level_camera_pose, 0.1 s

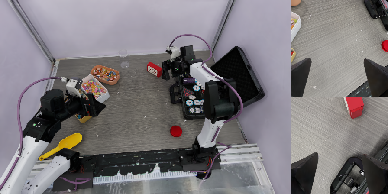R 117 763 644, -51 67 54, 81 16 56, 76. L -236 653 387, 50 43 75, 86 -33 -39, 91. Camera 894, -2 84 54, 100 2 0
R529691411449567554581516556076 L441663347550543575586467461091

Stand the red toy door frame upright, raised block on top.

R527692426442567546564502577075
